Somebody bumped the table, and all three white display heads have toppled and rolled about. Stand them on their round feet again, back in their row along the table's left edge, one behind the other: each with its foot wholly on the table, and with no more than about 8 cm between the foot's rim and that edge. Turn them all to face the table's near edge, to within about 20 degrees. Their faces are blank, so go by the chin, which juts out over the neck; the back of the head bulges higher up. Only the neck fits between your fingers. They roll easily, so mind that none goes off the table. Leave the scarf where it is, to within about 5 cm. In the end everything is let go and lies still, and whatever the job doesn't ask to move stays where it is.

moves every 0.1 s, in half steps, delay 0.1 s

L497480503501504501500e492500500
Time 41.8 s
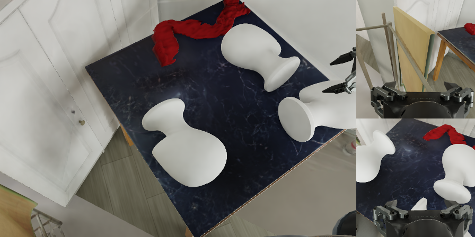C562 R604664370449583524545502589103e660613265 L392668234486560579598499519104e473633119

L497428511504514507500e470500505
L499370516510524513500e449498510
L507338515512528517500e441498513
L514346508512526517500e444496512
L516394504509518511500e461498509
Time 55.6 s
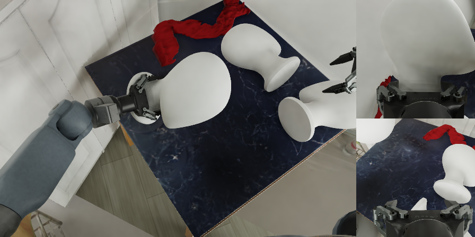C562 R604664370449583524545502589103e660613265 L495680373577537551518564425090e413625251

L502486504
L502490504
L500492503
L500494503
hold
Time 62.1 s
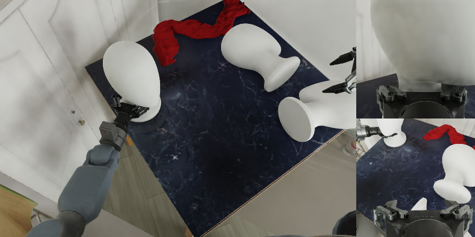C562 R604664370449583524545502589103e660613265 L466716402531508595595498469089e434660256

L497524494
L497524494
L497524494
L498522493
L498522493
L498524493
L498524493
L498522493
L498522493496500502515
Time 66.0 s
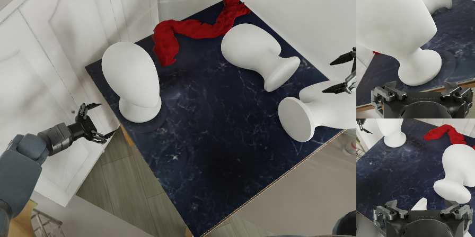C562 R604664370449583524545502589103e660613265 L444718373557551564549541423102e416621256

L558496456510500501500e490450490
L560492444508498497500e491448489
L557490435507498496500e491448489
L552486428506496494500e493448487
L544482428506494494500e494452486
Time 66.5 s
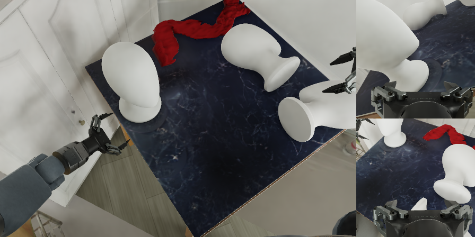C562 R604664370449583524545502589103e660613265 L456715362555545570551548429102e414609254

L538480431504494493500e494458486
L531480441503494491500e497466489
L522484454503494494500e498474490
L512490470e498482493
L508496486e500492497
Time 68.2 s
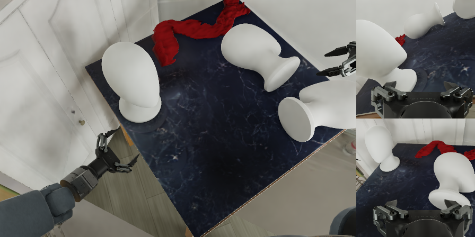C562 R605667386430566528555524580103e658622276 L463710347553539575558548434102e413600251

R538496605494528535500e479522568
R547490601495528528500e477512564
R554482596496526524500e479504560
R557476585499524521500e480496553
R557472568502522516500e485492539
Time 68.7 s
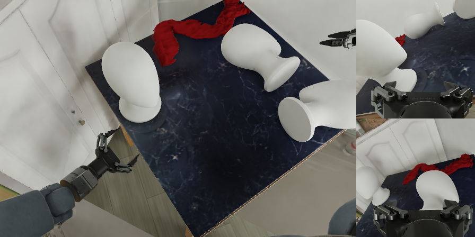C562 R612665409423549540562543566103e653627290 L463710347553539575558548434102e413600251

R549478550502518510500e489492526
R532484530500512506500e493494516
R514492514e496498507
R504496504
hold
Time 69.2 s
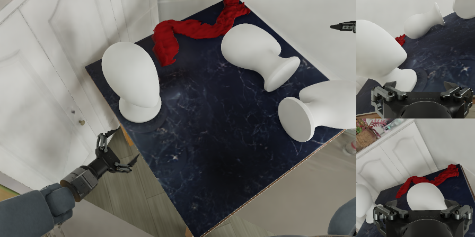C562 R622661419425542550566548558103e651625296 L463710347553539575558548434102e413600251

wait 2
R493500502499498499500e499490507
R476506505494494494500e495470520
R454518511487490488500e489442537
R437534511481486479500e476418554
R429550507475484471500e460402567
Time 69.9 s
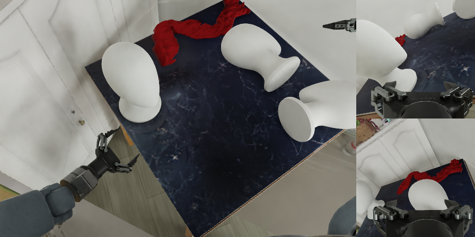C562 R615662421425549544565548559103e648617302 L463710347553539575558548434102e413600251

R429570501471486467500e441398579
R436582497468488464500e420398587
R450590491468490458500e399408591
R463592492471492455500e382424589
R479588491475494454500e372442582
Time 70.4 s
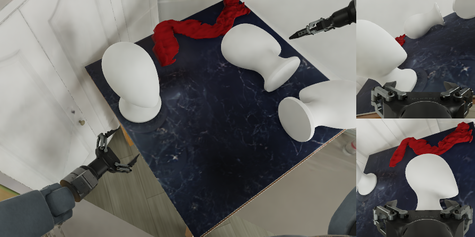C562 R598679422440578520573542554103e630593322 L463710347553539575558548434102e413600251

R489576495479494455500e367460572
R493560499486496459500e375476558
R497546503491496466500e392488543
R499534501494496475500e416498530
R501522501497498483500e451502517
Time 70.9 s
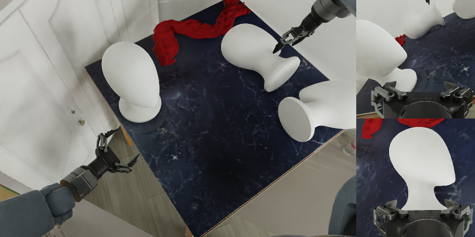C562 R593694422469595507582523553103e600584337 L463710347553539575558548434102e413600251

R503508500498500493500e482500505
hold
R501504499
hold
hold
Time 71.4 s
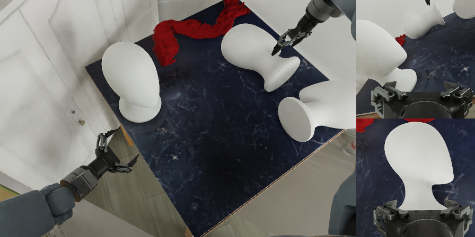C562 R594696422475597506583519553103e595585339 L463710347553539575558548434102e413600251

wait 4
R494514503e497508503
R482550507e489534514
R472592509500498500500e481564523
R469616503e476584525
R473612499499498501500e479582519
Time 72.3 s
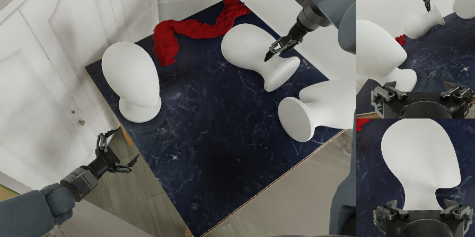C562 R590705423473596506583520553103e593591342 L463710347553539575558548434102e413600251

R484578496e486560512
R497534500e496526504
R497504506
hold
hold
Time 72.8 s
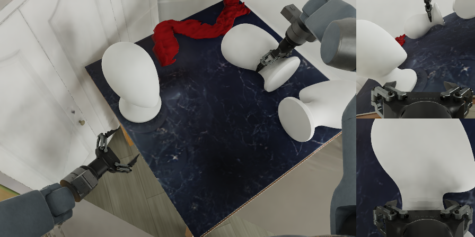C562 R586721423472596505582522553103e590603344 L463710347553539575558548434102e413600251

hold
hold
hold
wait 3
R500500500499500499460
R500500500500500500460
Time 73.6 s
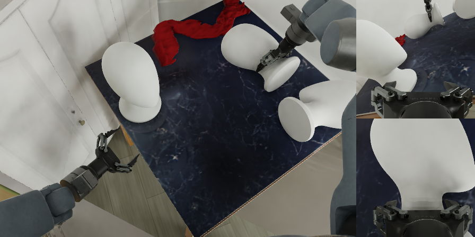C562 R586721423472596505582521553099e590603344 L463710347553539575558548434102e413600251

R500500500500500500460
R500500497500500500460
R500500497500500500460
R501500499500500500460
R495464487513502501490
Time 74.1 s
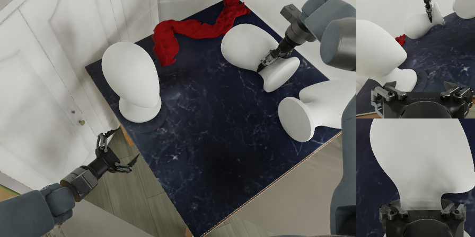C562 R586721423473596505582521553089e591600343 L463710347553539575558548434102e413600251

R488428475527504501490
R475418457528504505490
R465432447530502506490
R468442447531502505490
R468444447531502505490e535416434
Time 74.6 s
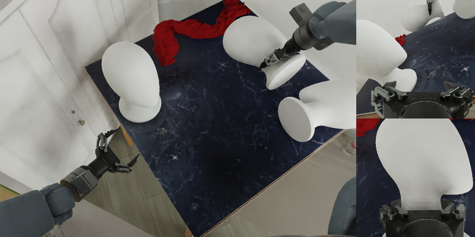C562 R585706418474592530584506554088e601574332 L463710347553539575558548434102e413600251

R468448450531502505490e524430440
R469450451530504504490
R471452453531504505490
R469452454533504504490
R480474469517502502490
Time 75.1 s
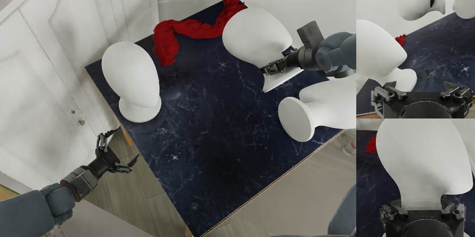C562 R579693408474578556585492551088e608558319 L463710347553539575558548434102e413600251

R487492485
R499492504
R497492506
R497492506
R497492506
R499494504
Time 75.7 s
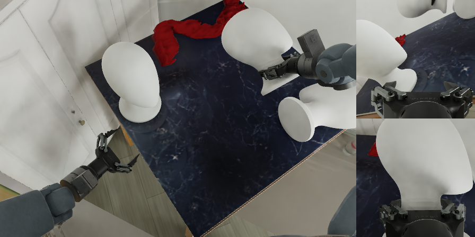C562 R578692404473576559586491551088e609556316 L463710347553539575558548434102e413600251

R499496504
R500496503
hold
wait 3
R504502501e507504498
R513506501506502500490e531514494
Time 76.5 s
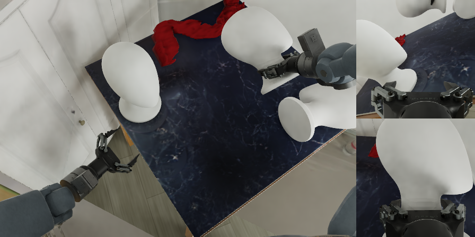C562 R577691405473576560586490551088e610557316 L463710347553539575558548434102e413600251

R526512502510506501490e563532486
R525520499510508504490e589554480
R516524501513510507490e604576475
R499524504519510510490e610600472
R473522505521510512490e605624471
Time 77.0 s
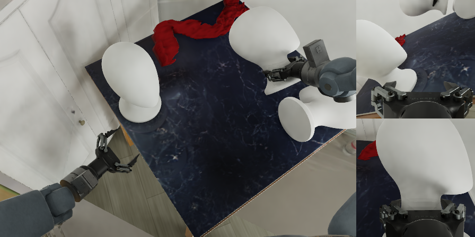C562 R583695407476568570589486544088e628570311 L463710347553539575558548434102e413600251

R445512508526508516490e591644474
R418496513530508521490e570658479
R398476516532508522490e545666488
R383456515533508523490e520664494
R379436511533508526490e499652501
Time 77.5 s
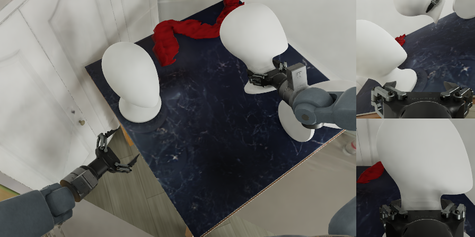C562 R568694411476543587594488532088e646606306 L463710347553539575558548434102e413600251

R387428505529508525490e482634505
R405426503525506524490e473608508
R425436500519504518490e473580508
R453460497512502511490e480546506
R477484495504500504490e492518503
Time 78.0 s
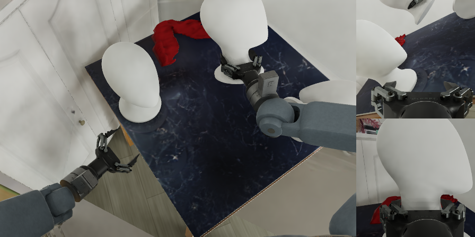C562 R546679413476519595597498524088e643634307 L463710347553539575558548434102e413600251

R491494497
R494494497
R491494497
R491496497
R494496497
R496496499
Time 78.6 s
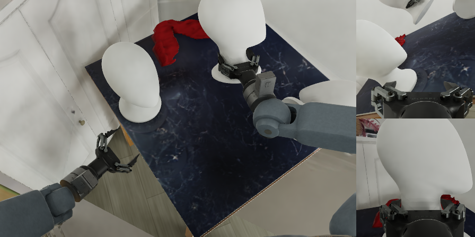C562 R544678412477517596597499524088e641637308 L463710347553539575558548434102e413600251

R497498500
hold
R496512496e494514500
R484546485500504500490e482548499
R468590467499510499490e459592497
R442618442499510499490e436624491
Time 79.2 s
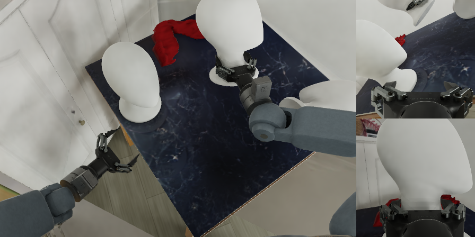C562 R542682410478516596598498522088e638643307 L463710347553539575558548434102e413600251

R416616423500508497490e418634482
R399602406501508499490e405630475
R392574402504504501490e403610474
R403548413506502503490e416582475
R438526443e444550483
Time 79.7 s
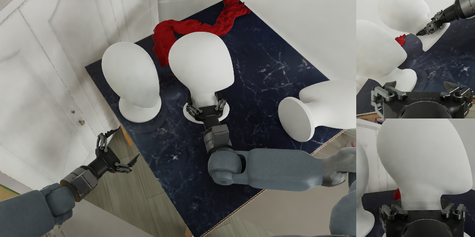C562 R521704391484513598599498516088e620672303 L463710347553539575558548434102e413600251

R474512478e479518493
R497502497
hold
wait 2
R500510500
R500518500500498500490
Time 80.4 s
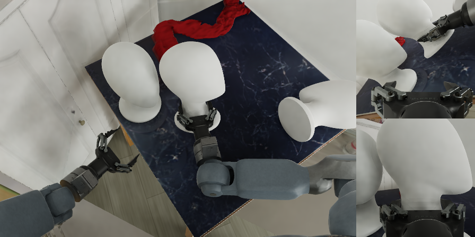C562 R514707384485512598599498515088e612678300 L463710347553539575558548434102e413600251

R499522499
R497516497e501514476
R498512490e502518469
R502512483
R504512484
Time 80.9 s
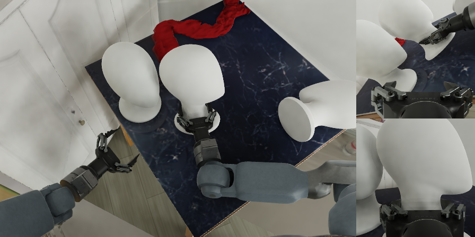C562 R514710384484511598599498516088e612680297 L463710347553539575558548434102e413600251

R502514483
R502518477e505514469
R501520479e503516465
R501524479
R502522480
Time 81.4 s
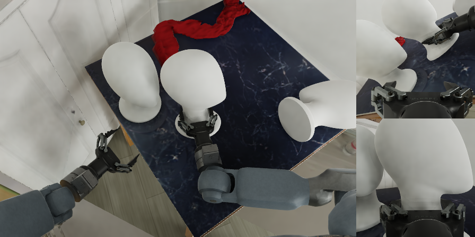C562 R514711381485510598599498516087e613682292 L463710347553539575558548434102e413600251

R502524480
R504524482e504512470
R502522483e502512466
R503522486
R503520489
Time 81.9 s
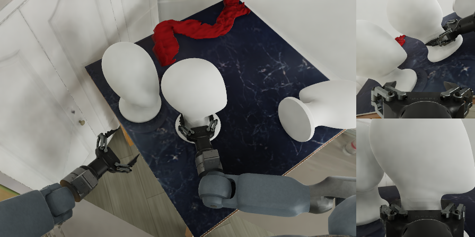C562 R514713378484510598599499516087e613684288 L463710347553539575558548434102e413600251

R503518491
R504520490
R503522489e501508473
R504524487e501510467
R504526487
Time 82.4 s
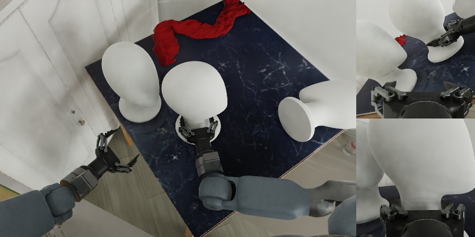C562 R515713377484510598599499516087e613685285 L463710347553539575558548434102e413600251

R504526487
R501520490
R501520493
R500520494
R500524494e498506482
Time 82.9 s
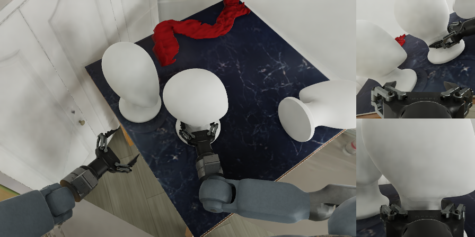C562 R515716375484510598599498516087e613686283 L463710347553539575558548434102e413600251

R500524494e498508479
R501522493
R503520494
R503518494
R503518494
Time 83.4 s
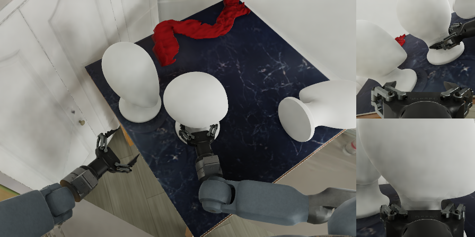C562 R515717375484510598599499516087e612687281 L463710347553539575558548434102e413600251

R503518494
R501518493
R501518493
R503518494
R501518496
R501518496497498497517
R503518494497498497517
R503516494497500497515
R500510494497500500506
R500506497
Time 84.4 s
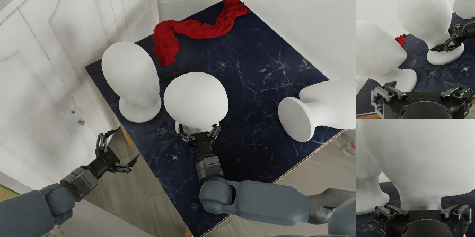C562 R515719375484511598599498516102e612687280 L463710347553539575558548434102e413600251

R500504497
hold
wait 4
R503496486503492497500e518490501
R507492443511474491500e564460506
R513488382519452485500e609422513
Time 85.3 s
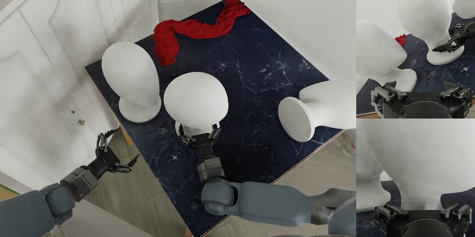C562 R515719372479510597598497521102e616684281 L463710347553539575558548434102e413600251

R516496321517432486500e629386521
R522500289507426487500e621370527
R528500300498436490500e590378528
R523496361494458494500e550418520
R509494442497482497500e519466510
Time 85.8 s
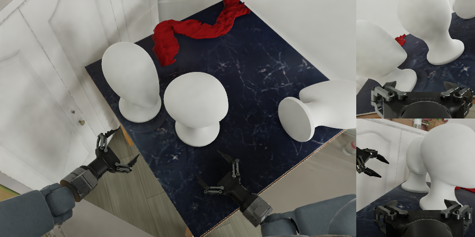C562 R521718329433507574572485568102e642659286 L463710347553539575558548434102e413600251

R498492487
R496494499
R496494499
R496494499
R497496500
hold
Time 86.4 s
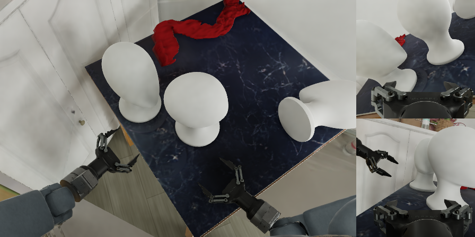C562 R522718324429508570569485571102e644654287 L463710347553539575558548434102e413600251

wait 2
R501498501503500500500e501498501
R509492508511494494500e504486510
R519484518522488485500e512464522
R527476529535482478500e516444532
R532468530543478472500e516428541
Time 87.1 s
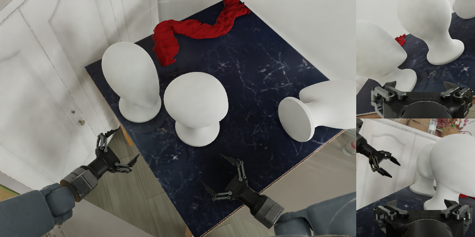C562 R524715327425504566563472573102e645649290 L463710347553539575558548434102e413600251

R537464533550472468500e517412546
R543458533557468463500e514394549
R547458534566462458500e507380551
R550456531568458455500e498368548
R554458530571454452500e487358543
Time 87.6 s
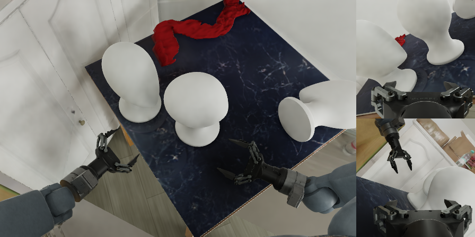C562 R534705333409504542524422559102e648624302 L463710347553539575558548434102e413600251

R559460526573450450500e477352536
R567462525574448449500e465350528
R571466521570444448500e452348521
R578466525567442448500e442354508
R581462531564442448500e435360499
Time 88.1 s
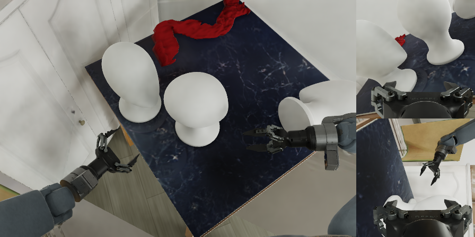C562 R548696338404528508472404503102e641590309 L463710347553539575558548434102e413600251

R586460535560442449500e426370490
R588458535553442451500e422382483
R586452538547446454500e422396478
R580450538540450455500e423408473
R570448537533456460500e429424470
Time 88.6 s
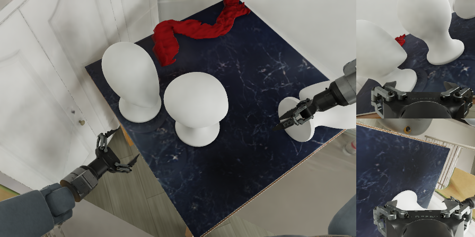C562 R572685346433573487452444433102e621556306 L463710347553539575558548434102e413600251

R560450533528462465500e436438472
R549456527521470473500e446452476
R536466520515478478500e460468481
R520478511508486486500e479482488
R507490504503494494500e491492495
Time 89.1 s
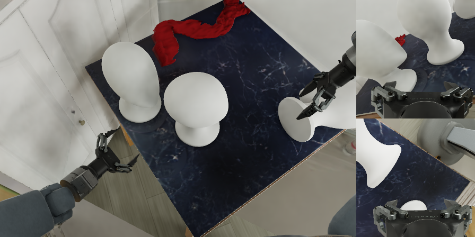C562 R585675353458590488463471412102e607543300 L463710347553539575558548434102e413600251

hold
hold
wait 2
R513508504501496496500e494502506
R541526518507482484500e479504524
R573544537514464471500e457510545
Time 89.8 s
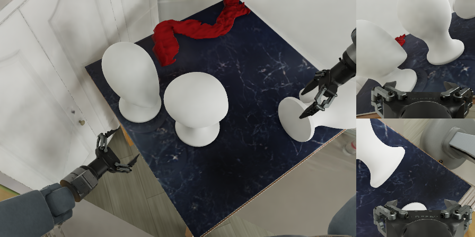C562 R588676354463592487466474410102e605542301 L463710347553539575558548434102e413600251

R589552552516450466500e440518562
R593556559513438463500e429528574
R582556559508432466500e425540578
R563554552502430472500e425548575
R545550540495436479500e435550565
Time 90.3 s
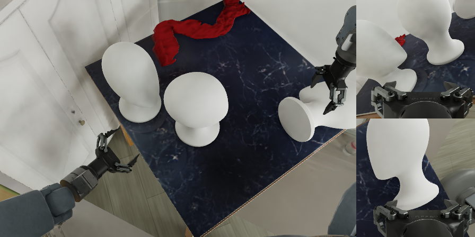C562 R609689366498599488512488401102e590548317 L463710347553539575558548434102e413600251

R526540525491452486500e452544551
R513526515493472493500e471530530
R504510507499488499500e488512513
R502502504
hold
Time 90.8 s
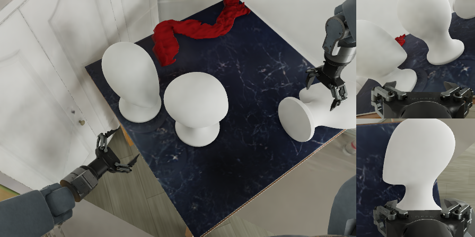C562 R614696371510598485540482410102e581556326 L463710347553539575558548434102e413600251

hold
hold
L511502503500498497500e500508503
L544512512501494490500e500532508
L588522521504488482500e503566517
L628528523504484473500e509596522
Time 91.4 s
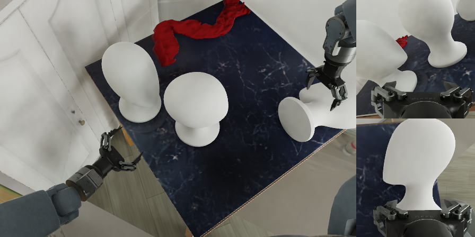C562 R614696371510598485540482410102e581556326 L468711350551536578562547438102e414605252

L650526519502478466500e515620519
L655518518503470462500e524638512
L646508510501466459500e531648502
L623500502496462460500e538646489
L592492499494458463500e545638479
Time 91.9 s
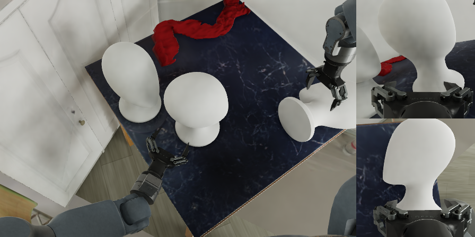C562 R614696371510598485540482410102e581556326 L502715355537520591588525459102e419636255

L568492493494460466500e549624472
L542492491494464472500e546604469
L521498490492472479500e536576471
L510498493493482487500e521544481
L503500497497494494500e510516493
